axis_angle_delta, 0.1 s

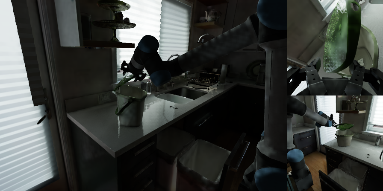R 646 182 336, 79 -20 -58, -54 -68 -50, 59. Camera -34 624 479, 75 -59 -30, -62 -79 3

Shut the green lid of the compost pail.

position: -0.6 -0.7 -1.1; rotation: 0.72 -0.69 -0.03 2.8; gripper: 5.9
